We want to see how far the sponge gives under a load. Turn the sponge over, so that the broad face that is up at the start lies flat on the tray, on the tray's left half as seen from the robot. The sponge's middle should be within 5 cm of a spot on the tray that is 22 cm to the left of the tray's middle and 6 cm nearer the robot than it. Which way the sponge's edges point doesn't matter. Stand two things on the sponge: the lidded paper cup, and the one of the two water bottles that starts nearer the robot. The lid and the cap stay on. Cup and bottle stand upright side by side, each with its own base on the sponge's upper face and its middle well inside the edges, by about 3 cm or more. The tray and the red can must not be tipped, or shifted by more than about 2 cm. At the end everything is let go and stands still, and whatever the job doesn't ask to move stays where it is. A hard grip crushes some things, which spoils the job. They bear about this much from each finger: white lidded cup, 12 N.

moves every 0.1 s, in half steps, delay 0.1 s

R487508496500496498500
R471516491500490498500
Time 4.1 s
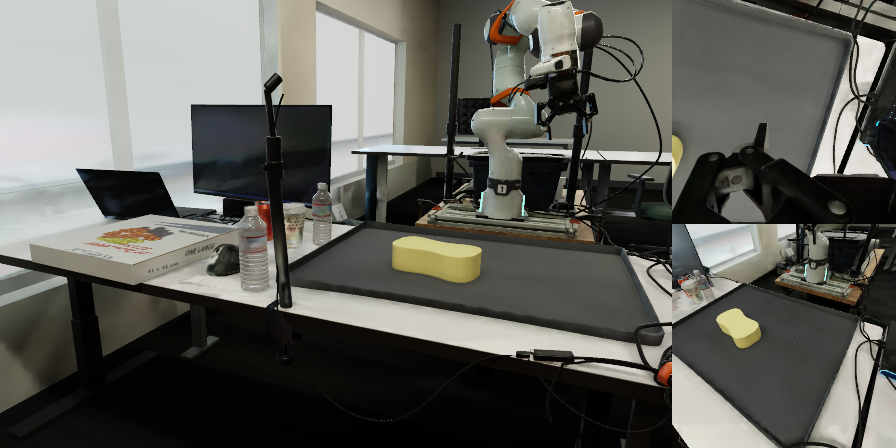C514 R655521573517598495596482481088e658432694

R431538477503476496500
R393556462503466492500
R357574446503456492500
R335586431504450490500
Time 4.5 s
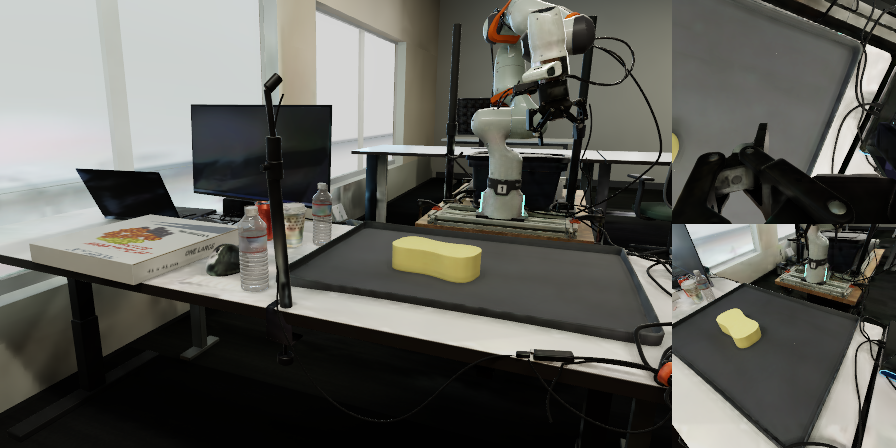C514 R647526572521598498597479492088e655431688

R326594423506446491500
R325596419506442491500
R325596419507440493500
R326594421510440491500
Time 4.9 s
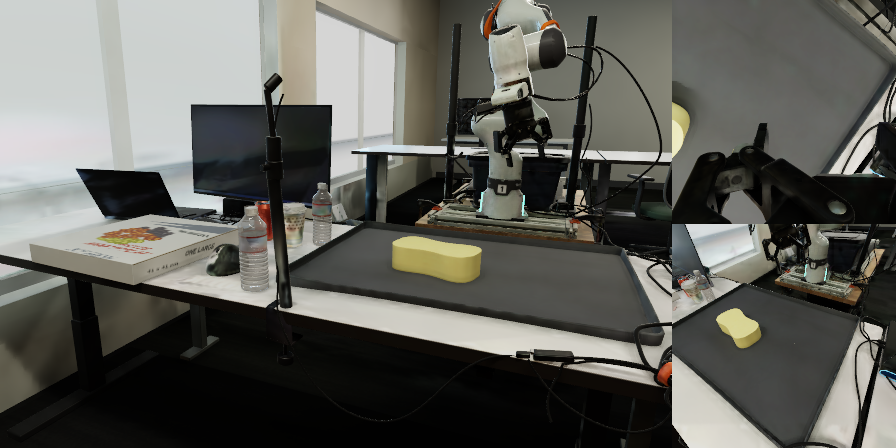C514 R623539565526597504595474516088e646431667

R328590425510440491500
R326588425510440489500
R324588427510440489500
R322590426510440489500
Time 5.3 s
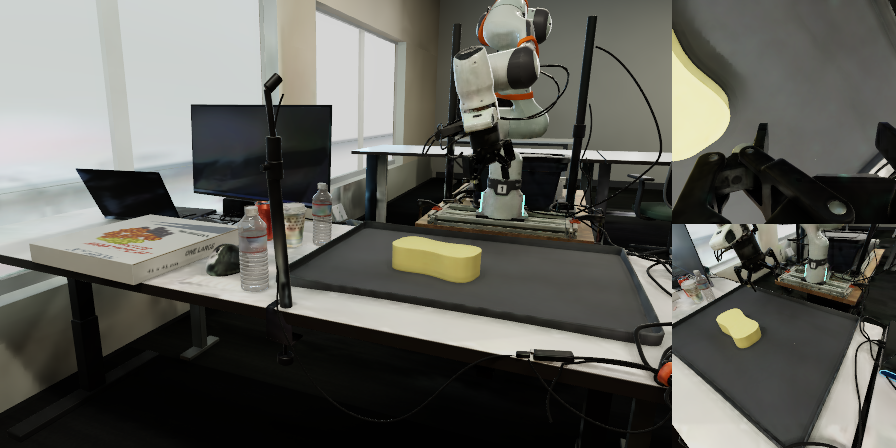C514 R599553556527595514586469542088e635440642

R324590427510440489500
R325590427510442489500
R345580432508448489500
R363570435506454491500
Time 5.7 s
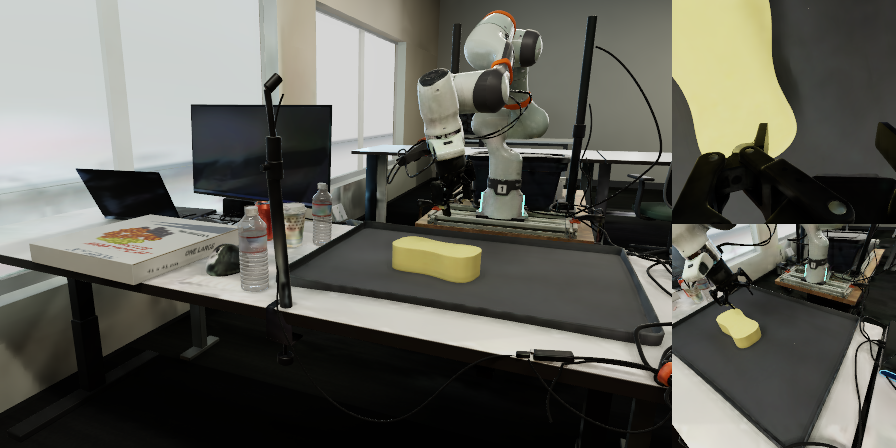C514 R575566549526593525569463562088e622458623

R395550446505464493500
R422532457503474494500
R451514468502484498500
R471502477500490500500
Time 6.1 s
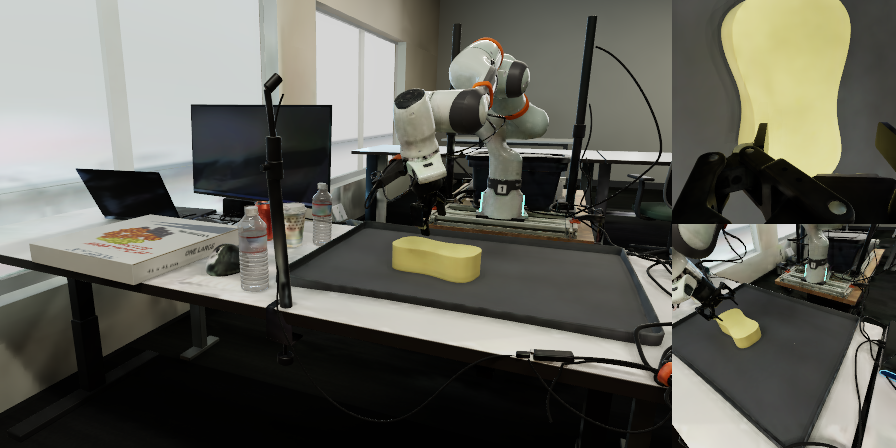C514 R561575543525591532557459571088e612478614

R482494485500492500500
R489490490
R491490494
R492492497
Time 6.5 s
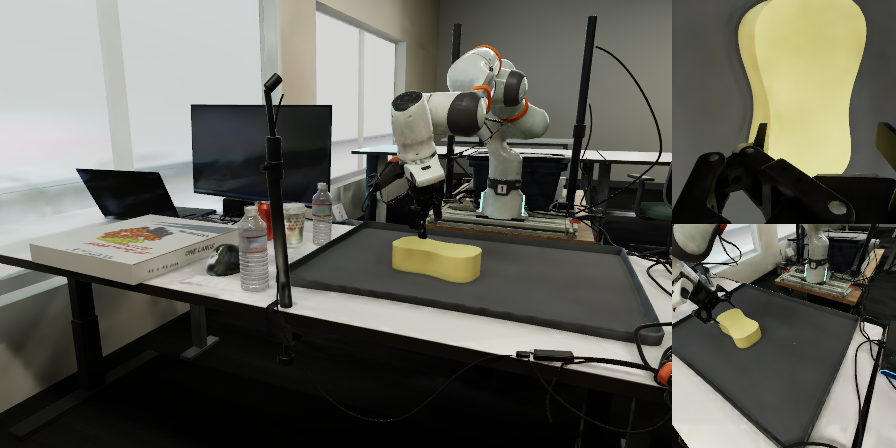C514 R559576541524591533555459573088e610484612

R492496499
R496498499
hold
hold
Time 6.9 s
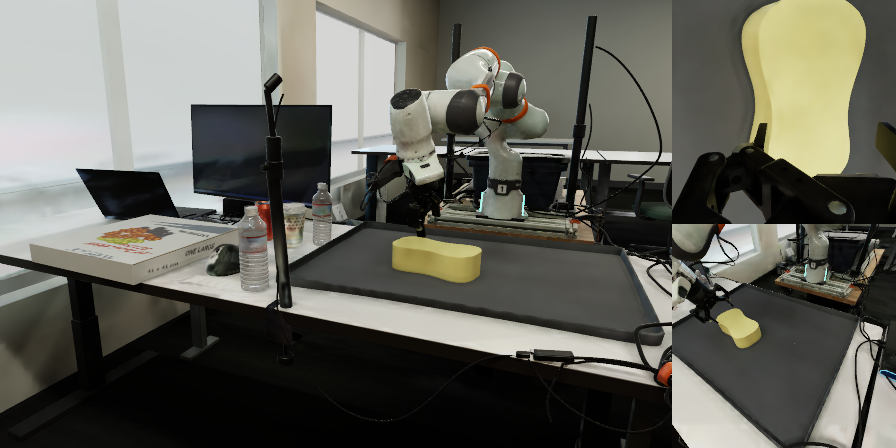C514 R558575541524591533554459574088e609485612

hold
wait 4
R504516503
R507534505
R513568506
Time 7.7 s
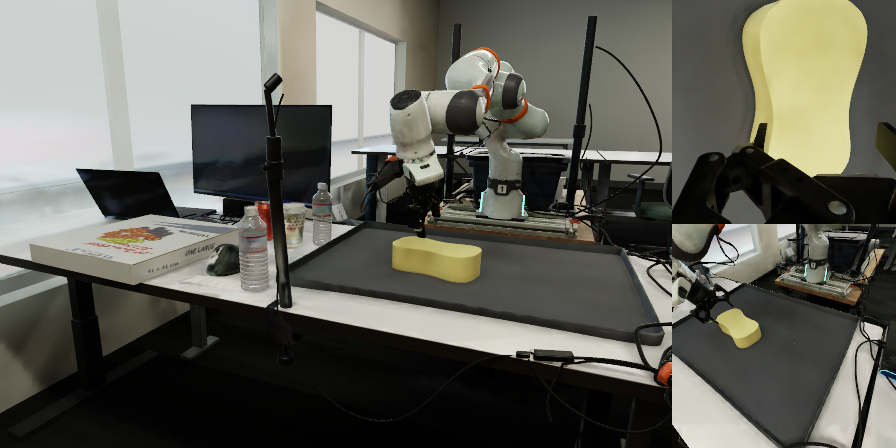C514 R558575541524591533553459574088e609486612

R519596507
R520596511
R523580518
R524542524495502505500
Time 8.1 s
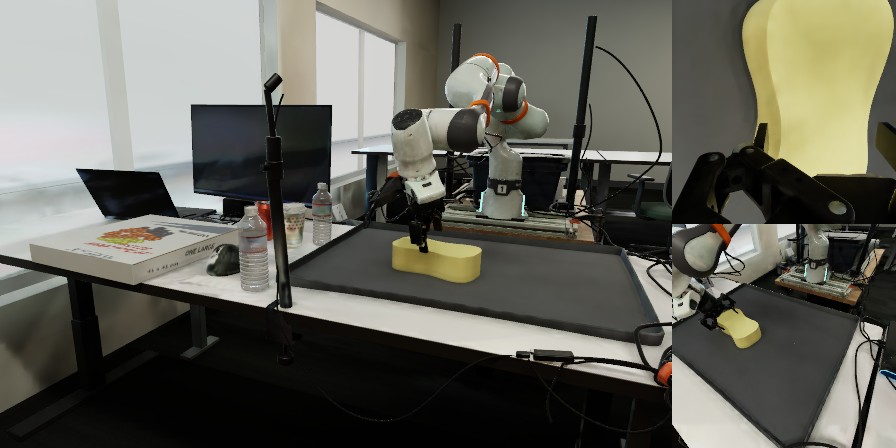C514 R560586542525591534553457574088e609488611

R526510529493502507500
R527478535489502508500
R532456542486502510500
R534446550486502512500
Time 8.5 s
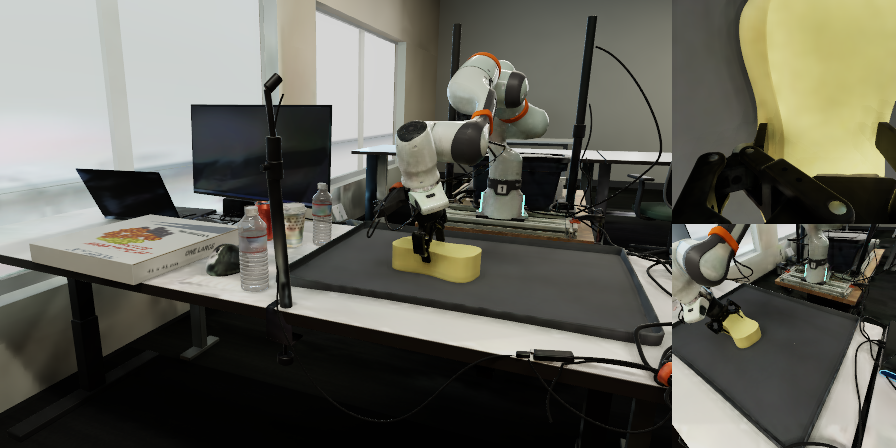C514 R562591544523592532554460574088e611483612

R539446557486502512500
R548450567484502512500
R551454575484502514500
R555458584481502515500
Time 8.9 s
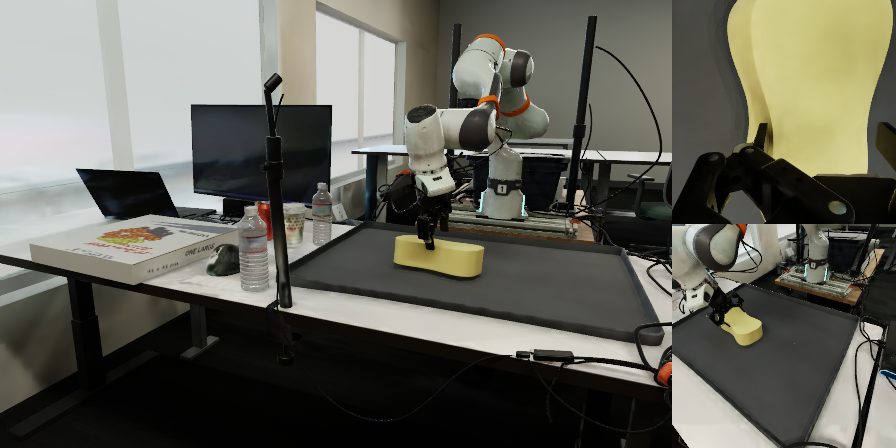C514 R565585547519595526556468577088e616469617

R558458591481502515500
R561462595479502517500
R563464597477502517500
R565470598472502520500
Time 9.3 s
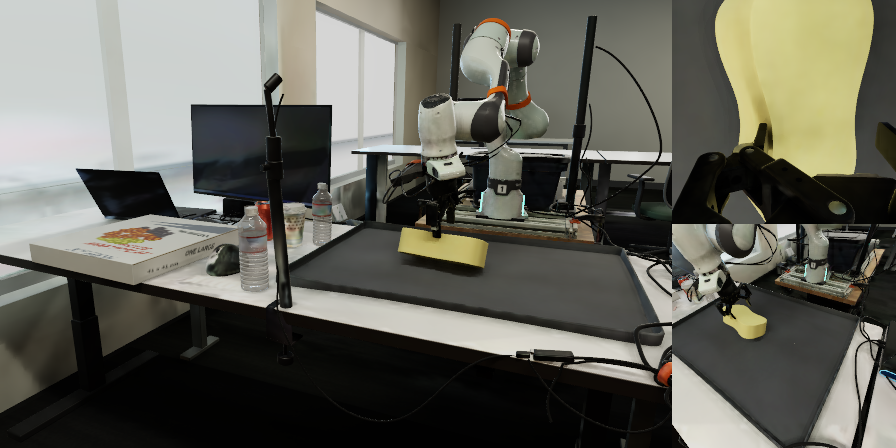C514 R571580554513598518557478579088e622455626

R565474600470502523500
R566480602474502520500
R570484603479504515500
R564480593484506510500
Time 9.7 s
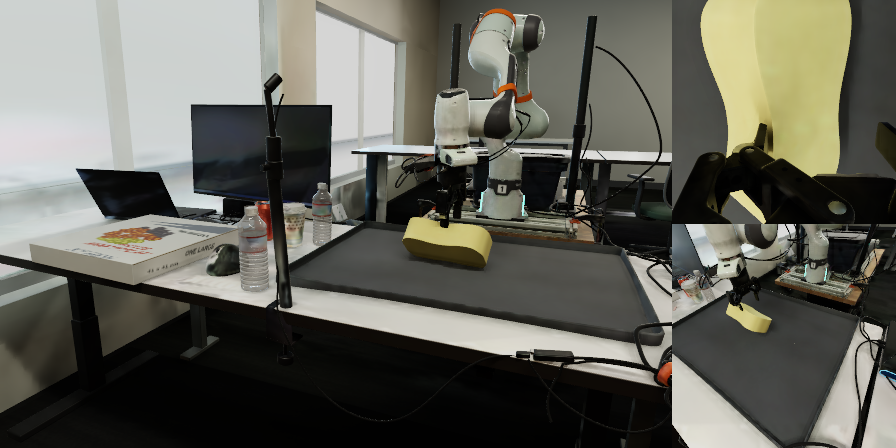C514 R577578563504600506557493582088e630443638

R555476584489506508500
R533472556491506507500
R516466529493506505500
R497474504493508505500
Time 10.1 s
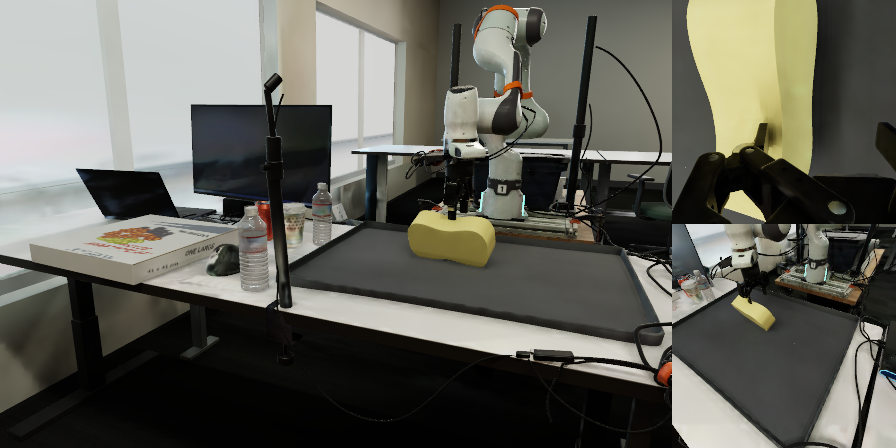C514 R583575572502600503557497582088e634437647

R487484490495508503500
R489492494497508504500
R492496497498506502500
R496500501498506502500
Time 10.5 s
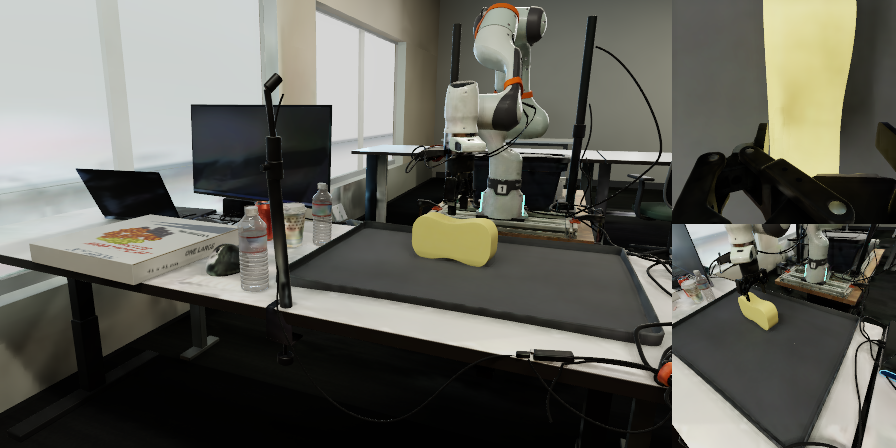C514 R582572571501600501557499582088e635437649

R497502506500506502500
R497502506500506502500
R497502506500506502500
R497502504
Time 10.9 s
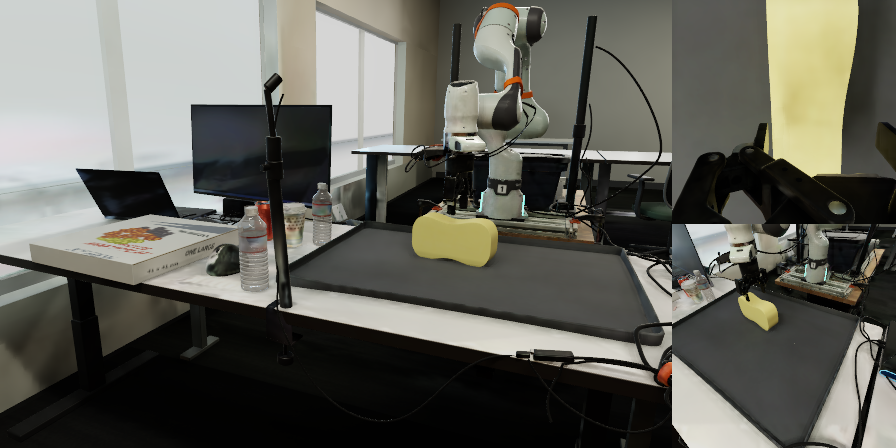C514 R582572570500600500557499582088e635437649

R499502504
R502504502
R502504502
R502504502
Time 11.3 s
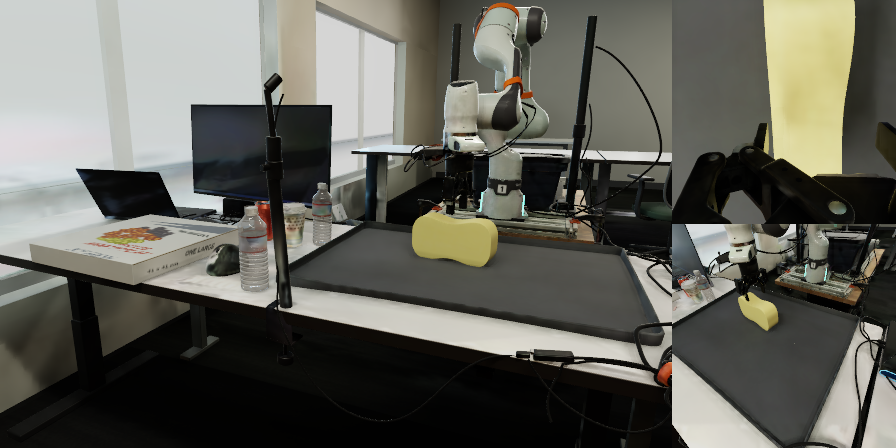C514 R582572571500600501559499581088e635437649

hold
hold
hold
hold
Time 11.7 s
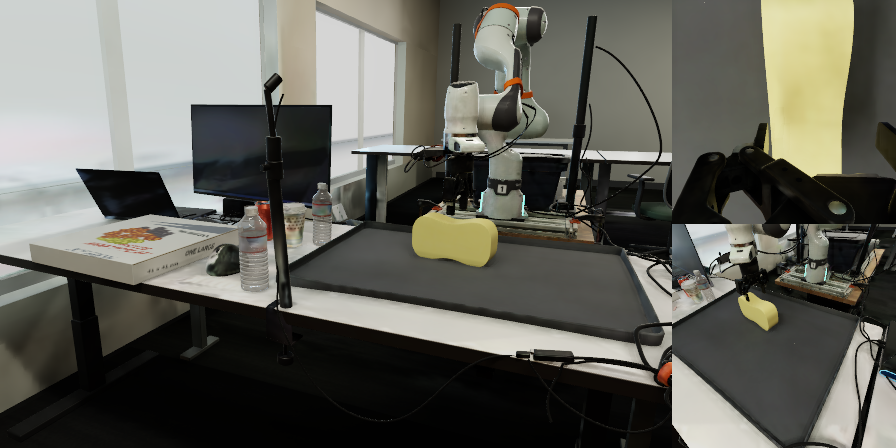C514 R582573571500600501559500581088e635437649

hold
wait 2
R495506495500496500500
R489516490500490500500
R489540490500490500500
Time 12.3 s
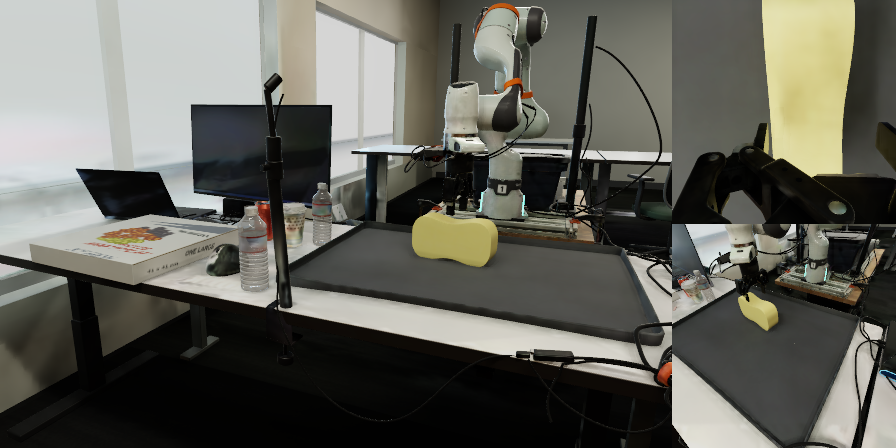C514 R582573571500600500559500581088e635437649

R489562490500490498500
R491568492500494498500
R493566493
R495548491
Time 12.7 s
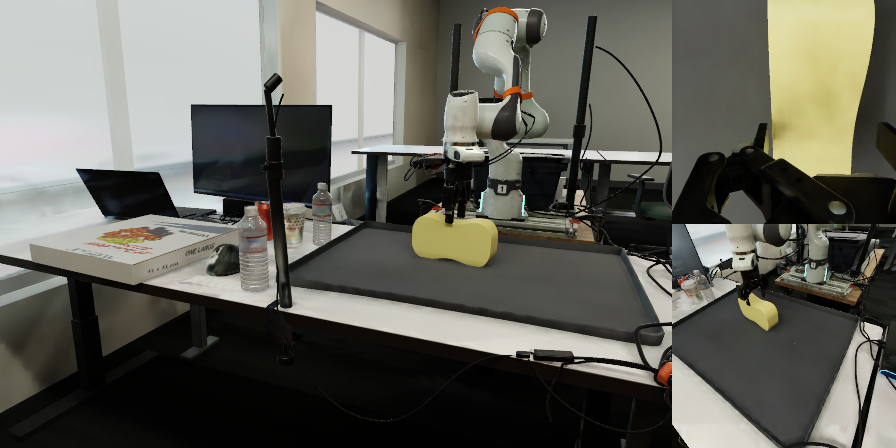C514 R581579571498600501556500583088e633439645

R498532489
R498516488497498495460
R498508488497498495460
R498502488497498495460
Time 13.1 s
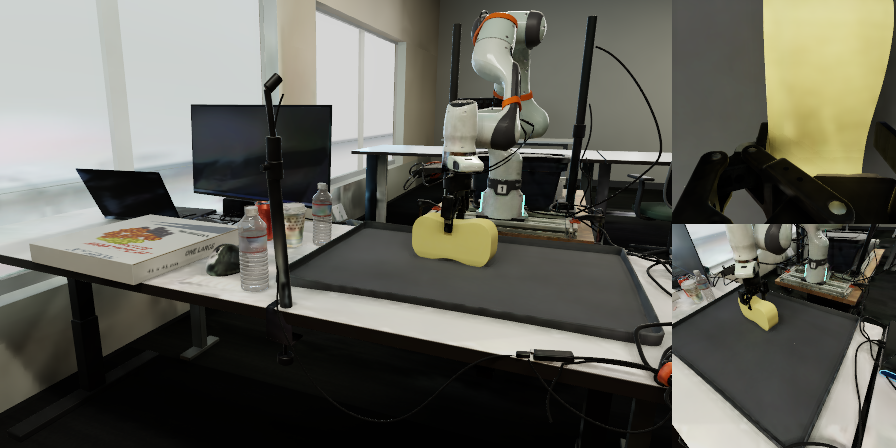C514 R580585571498600501556500583080e632441641

R500502488497498495460
R500502490499498496460
R500504490499498496460
R500504490499498496460
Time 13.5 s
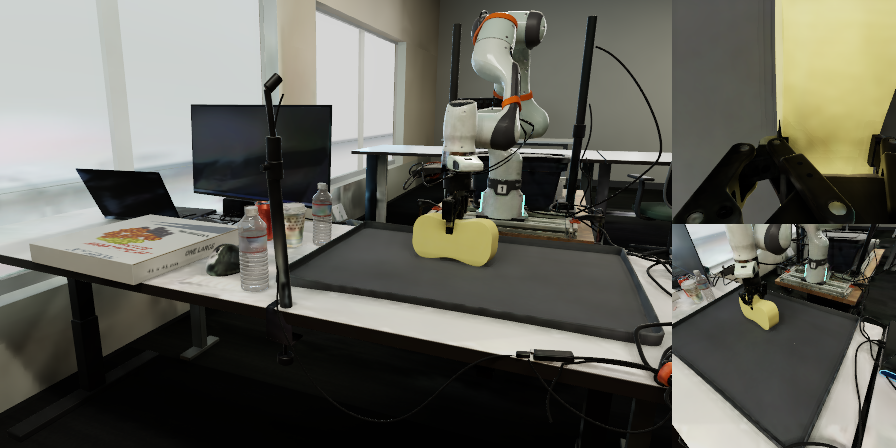C514 R580584571498600500556501583058e632441641

R499504492499498496460
R499504494
R501502496
hold
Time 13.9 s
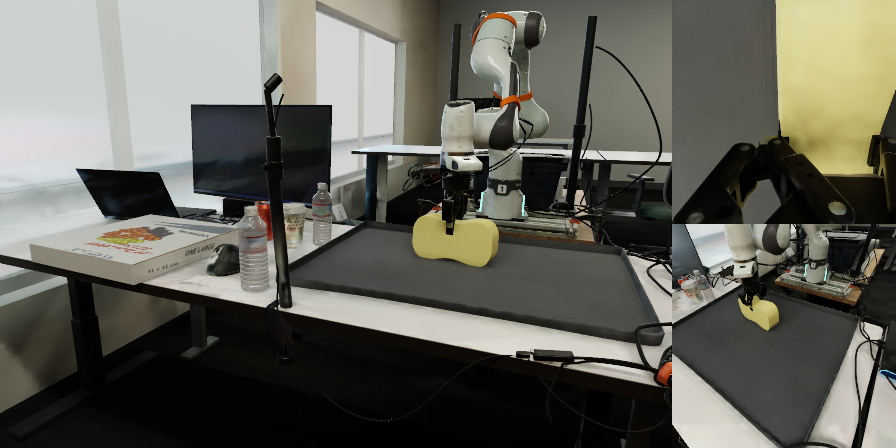C514 R580585570500600499555501583057e631441641

hold
R502486500
R504470499
R529458486494510513490
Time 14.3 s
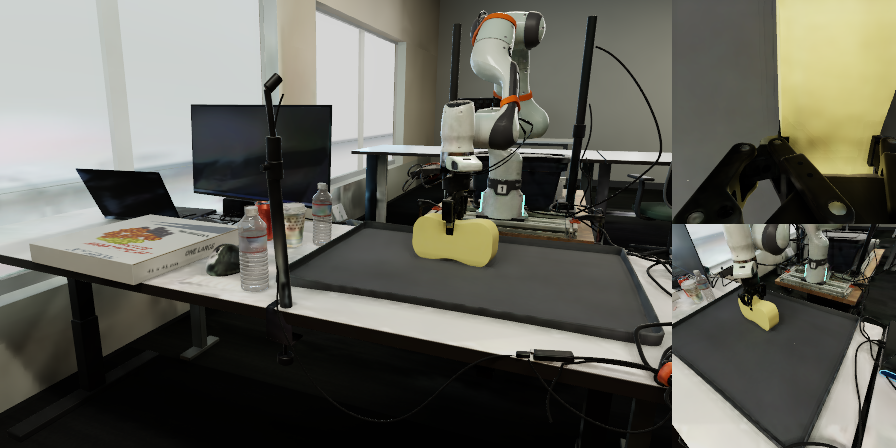C514 R580585569500600499555500583057e631441641

R555448474486520526490
R576454470478528537490
R585464477476526535490
R583476489477526531490
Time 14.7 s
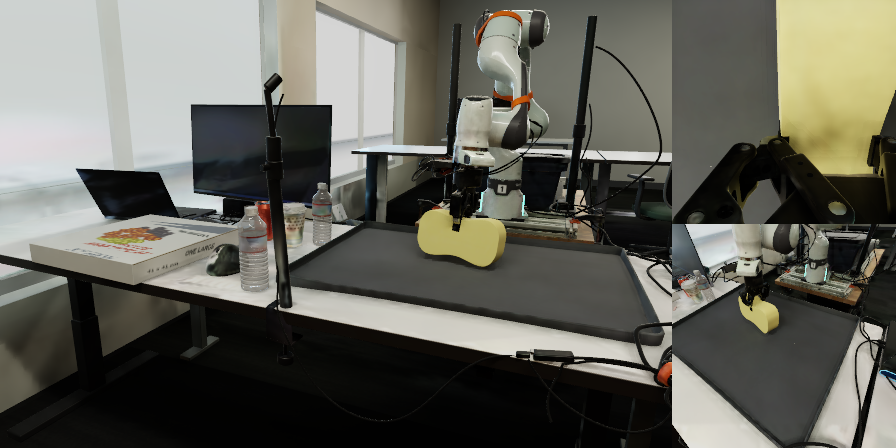C514 R583581563491600496560509580057e634440642

R576482496475524526490
R566484495475526526490
R568484491473524526490
R575486488473524526490
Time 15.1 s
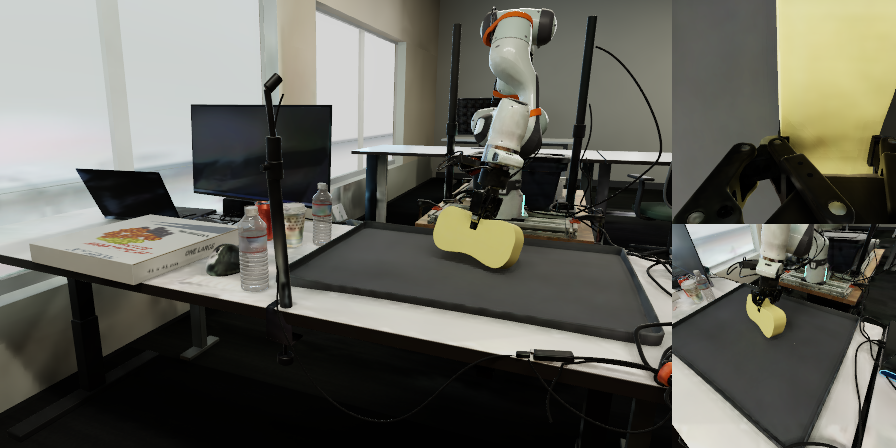C514 R594580558471595489565528570057e640438642

R576486482471524526490
R585490477469528527490
R570490481473526526490
R578490466470532536490
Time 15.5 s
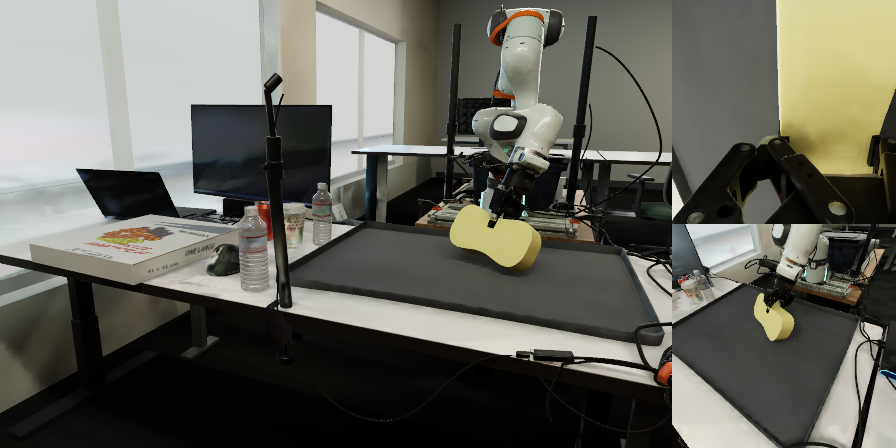C514 R606580555457588481567545559057e646439641

R589492452464536545490
R603494440459542554490
R616498432456542558490
R617502428456542560490
